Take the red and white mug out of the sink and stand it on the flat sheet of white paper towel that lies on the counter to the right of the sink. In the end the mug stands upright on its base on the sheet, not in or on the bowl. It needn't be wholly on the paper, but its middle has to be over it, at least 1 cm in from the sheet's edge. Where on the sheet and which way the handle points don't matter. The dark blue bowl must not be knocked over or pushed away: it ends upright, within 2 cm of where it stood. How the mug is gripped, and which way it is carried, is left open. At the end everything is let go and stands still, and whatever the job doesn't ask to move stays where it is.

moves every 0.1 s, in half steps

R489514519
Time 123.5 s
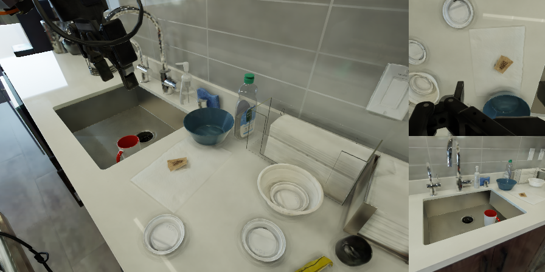C538 R455543343517599501427512567088e354467263

R478526539501500503500
R467542558501500504492
R462554574502502505492
R463554572502502505494
R464558572502502505496
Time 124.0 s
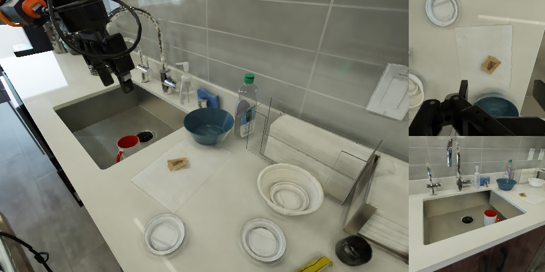C538 R450550353515599501425510566080e357466266

R465560570502502505500
R464562572502504505500
R470550557502504505500
R470552557502504505500
R471554560504502506500
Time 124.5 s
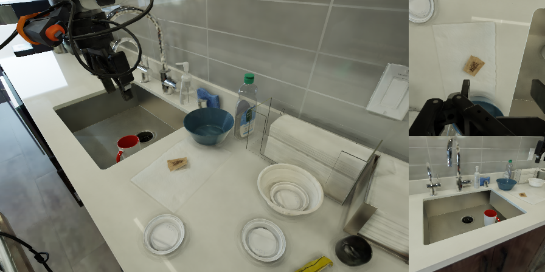C538 R444559363512599501425508566076e362464272

R468560567504502506500
R473550554504502506500
R472556556502504507492
R472558558502504507492
R471562566504504508494
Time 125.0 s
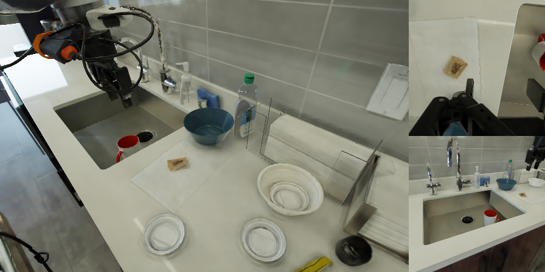C538 R439570374509600502425505565068e368463280

R476550557502504505500
R477552560502504505496
R478556564502504507500
R473562571504502508500
R479552560504502508500
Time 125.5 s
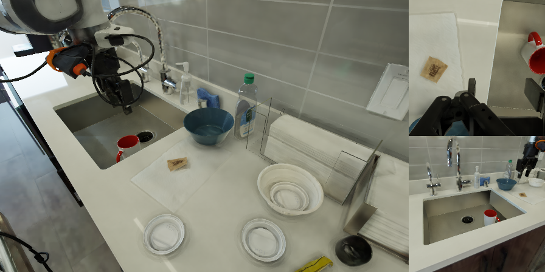C538 R434580384506600503424502565064e374463289

R479556560502502507495
R480560563502504507500
R476566568502504507500
R480556559502504507500
R480562559502504507500
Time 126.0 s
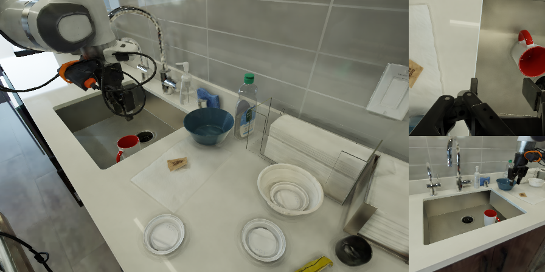C538 R430590392503600503424500565059e380465298

R482564559504504508500
R478572564504504508500
R481560555502504507500
R481564555502504507492
R483568555502504507492
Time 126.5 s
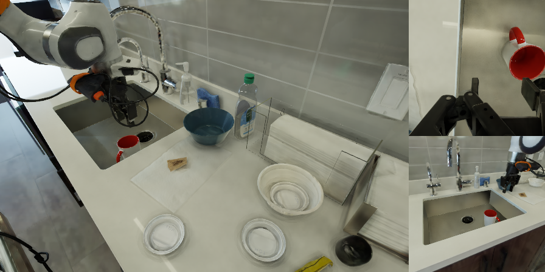C538 R426603401499600504424497565054e387470309

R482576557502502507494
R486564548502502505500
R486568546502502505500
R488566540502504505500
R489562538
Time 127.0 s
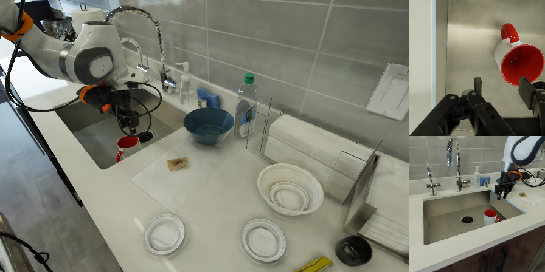C538 R423616407496600504424494565051e393475319

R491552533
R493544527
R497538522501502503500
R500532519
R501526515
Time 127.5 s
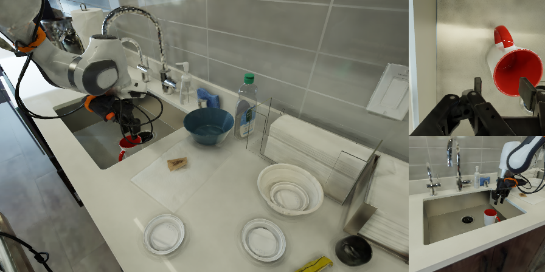C538 R421624410494600505425493565051e396480325

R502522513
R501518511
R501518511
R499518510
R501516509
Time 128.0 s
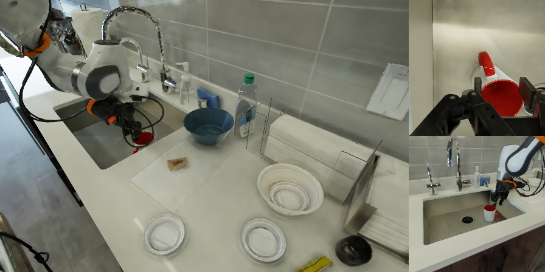C538 R421627411493600505425492565051e397482327

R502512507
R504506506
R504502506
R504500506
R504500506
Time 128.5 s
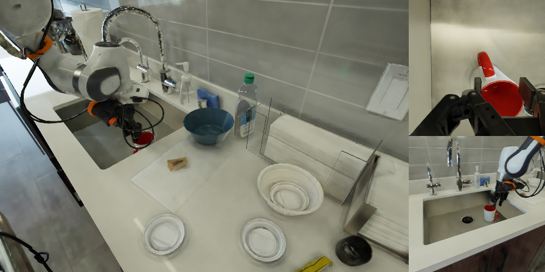C538 R421628412493600505425492565051e398483328

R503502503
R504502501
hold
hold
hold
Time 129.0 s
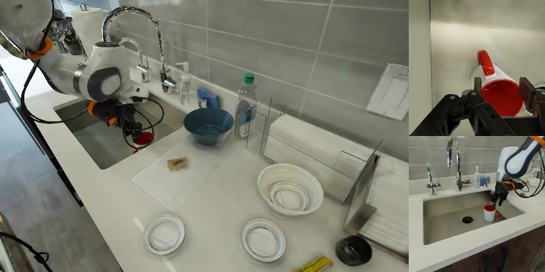C538 R421628412494600505425492566051e398483328

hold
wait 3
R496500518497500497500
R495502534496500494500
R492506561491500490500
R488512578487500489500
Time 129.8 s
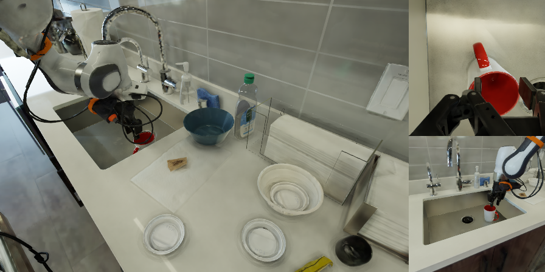C538 R421628418498600504425496566051e396485331

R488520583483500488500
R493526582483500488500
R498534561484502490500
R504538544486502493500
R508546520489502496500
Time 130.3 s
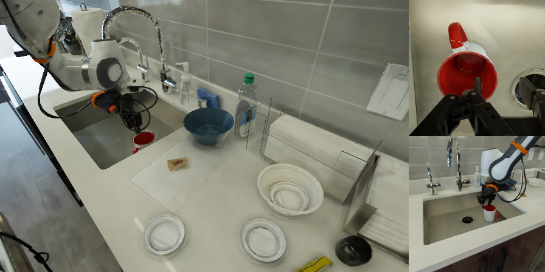C538 R418632430505600498425505566051e393493341

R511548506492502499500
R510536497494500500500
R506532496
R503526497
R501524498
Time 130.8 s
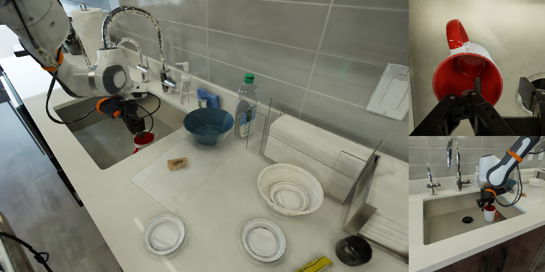C538 R420639430506600495425508566051e394498345

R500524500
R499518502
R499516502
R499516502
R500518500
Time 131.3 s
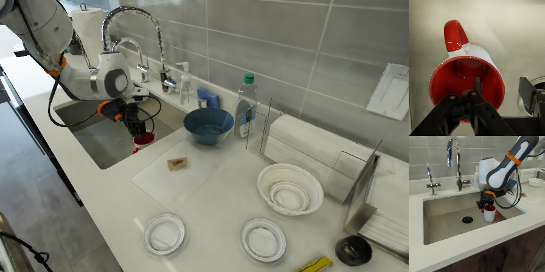C538 R420642430506600495425508565051e394500346

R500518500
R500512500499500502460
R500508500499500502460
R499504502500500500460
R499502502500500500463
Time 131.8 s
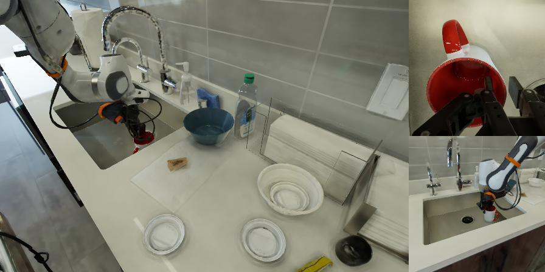C538 R420644430506600495425508565021e395501347

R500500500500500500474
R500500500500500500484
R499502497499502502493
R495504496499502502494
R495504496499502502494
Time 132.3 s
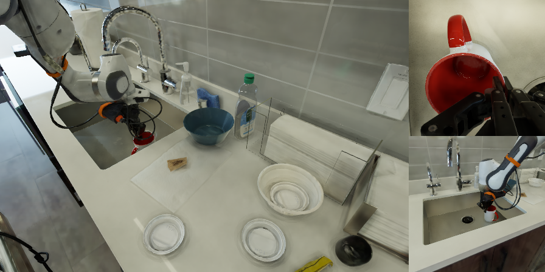C538 R420644431506600495425508566006e394501347

R495504496
R495504496
R495504496
R495504496
R495504496
R495504496
R495504496
R495504496
R495504496
R495504496
R495504496
R495504496
R495482496
R495462496
R496426494
R494392494
R494352487
R495318479
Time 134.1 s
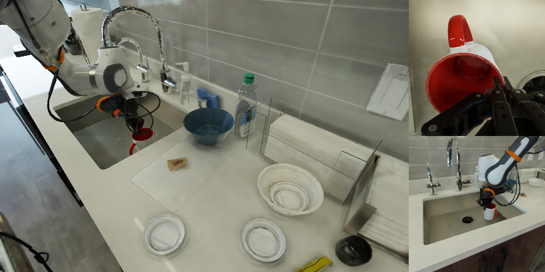C538 R420636432506600495426508567006e393497344

R498344476
R499338460
R501340448
R508336427499494502495
R508366435499494502495
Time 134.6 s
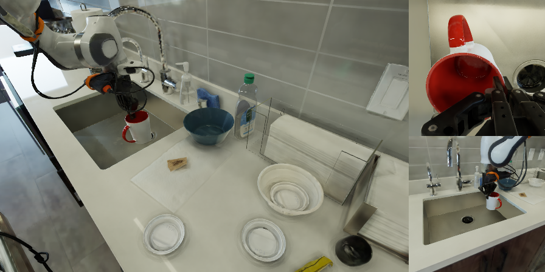C538 R420615429506600495427508568006e391486335

R512362422499494502495
R521372403499494502495
R532372384499492502495
R527396404501492503495
R529410404502494501495
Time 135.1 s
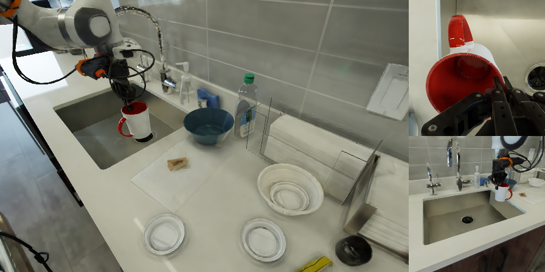C538 R426597415506600494427508568006e388474319

R528424406502494501495
R532432401502494501495
R526440420502494501495
R531442417502494501495
R533446416504494501495
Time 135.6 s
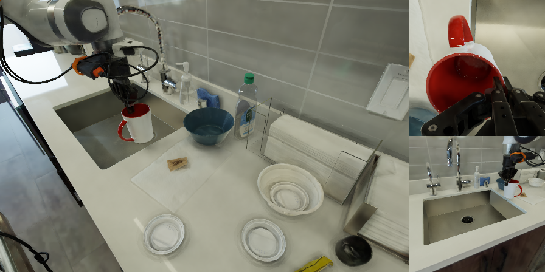C538 R431592402506600493427509568006e386469310

R540446408504494501495
R532450424504494501495
R536452421504494499495
R536456419504492499495
R543460413504492499495
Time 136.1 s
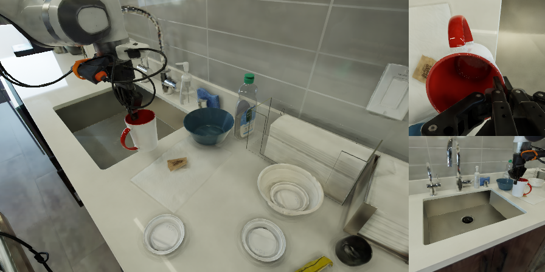C538 R438590388505600492427509568006e384467302

R535462430506494500495
R539464429507494498495
R542468428507494498495
R548472421510492497495
R541472438510492497495
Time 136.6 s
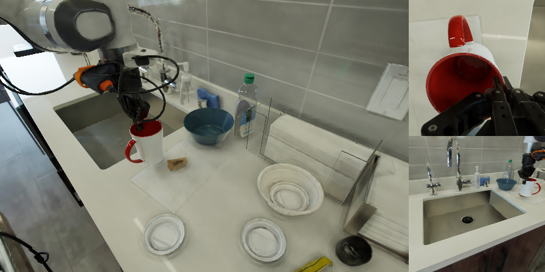C538 R446591375503600491427509568006e383465296

R543476437508492496495
R544480435508492496495
R551484427508492494495
R544480441508492494495
R544484441506492494495
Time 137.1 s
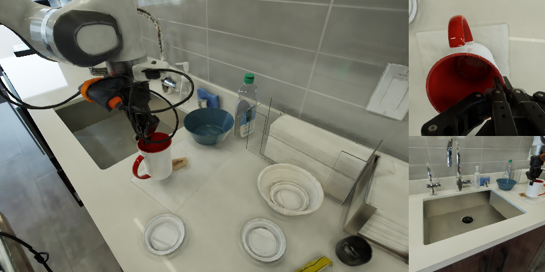C538 R453594363502600492427507568006e384465293

R541486449506492494495
R540490452506492494495
R538488458507492492495
R533490467505492491495
R530492474505492493495
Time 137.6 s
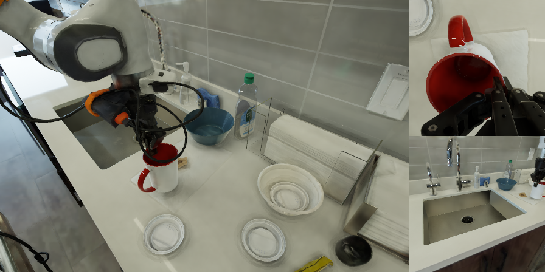C538 R457597356502600493428506569006e384465292

R526492479505490493495
R527492484505490493495
R528492486505490493495
R527488488505492493495
R526490492503492492495
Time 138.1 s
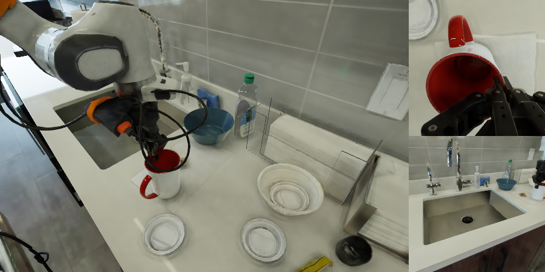C538 R458599353502600493427506568006e385465292

R523492493503492492495
R523490495503492492495
R523486495505492493495
R523484495505492493495
R523484495505492493495
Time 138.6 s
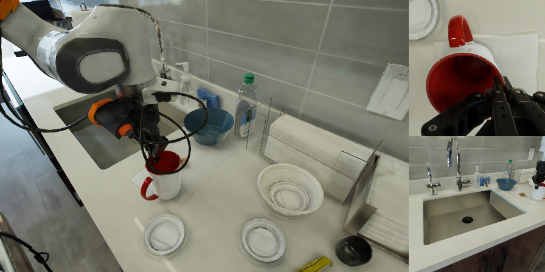C538 R459600353502600493427506568006e386465293

R521484495503492492495
R521484495503492492495
R518484496502492494495
R512486496501494496495
R505486498
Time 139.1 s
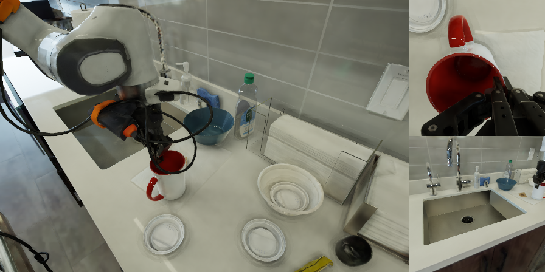C538 R461600353505600494425507566006e386465293

R500488500
R497488501
R496492501
R494496500
R492500499
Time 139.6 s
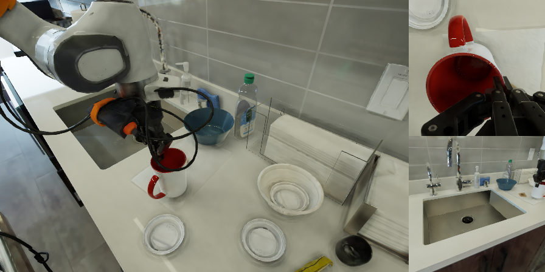C538 R462598353506600495425508565006e385465291

R494502498
R494502500
R496500501
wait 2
R497506501
R499512502
R499512502
R501518503
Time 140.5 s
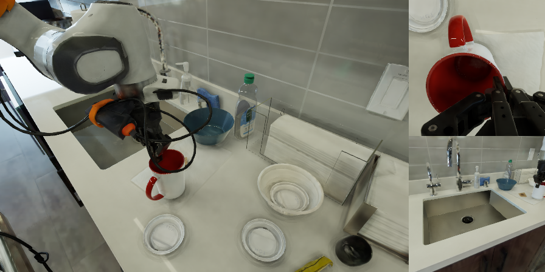C538 R461599352505600495425508565006e385465291

R501522503
R503524503
R506528506
R507530509
R509528510
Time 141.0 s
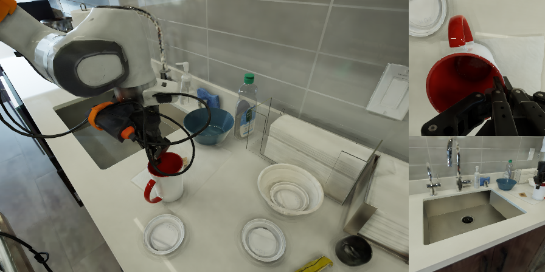C538 R460601351504600494424508565006e386465292

R509532510
R509536510
R500500500500500500495
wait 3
R500500500500500500527
R500500500500500500527
R500502500500500500525
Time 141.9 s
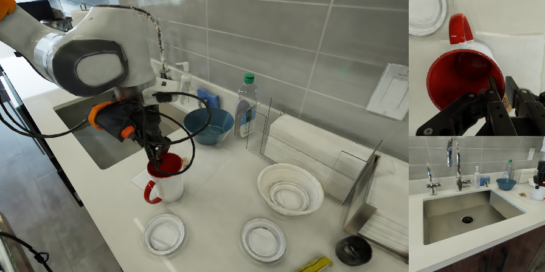C538 R460600352505600494424508565023e385465292

R498504499500500500515
R499508497499500502505
R499508497
R499508497
R500508500
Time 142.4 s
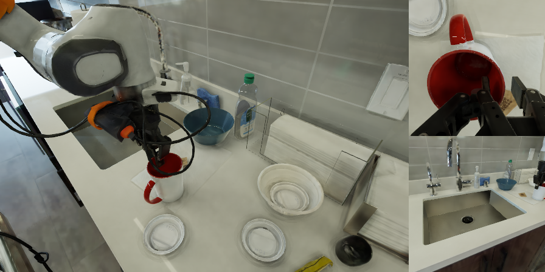C538 R460600351505600494424507565033e385465291

R500506500
R502506501
R502504501
R504504501
R502480505500500500513
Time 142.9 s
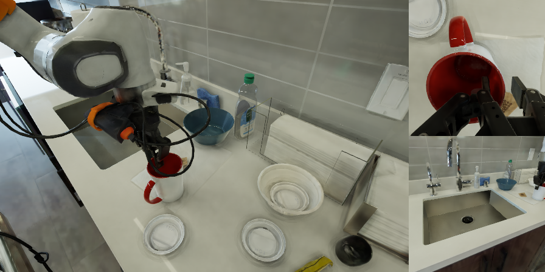C538 R460601351504600493424507565034e385465291

R502456507500500500513
R499420508500500500533
R497388509501500498523
R492366512503500499540
R490356511503500499532
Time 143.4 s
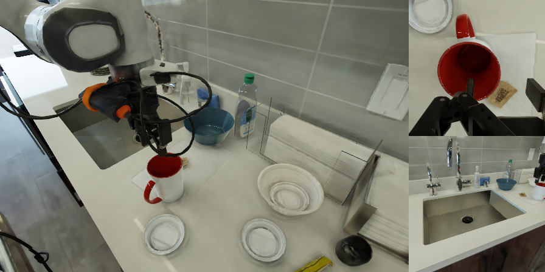C538 R460588352504600493424508565071e381464287

R489392507503500499523
R490432505503500499513
R490470503
R493490502
R495496502
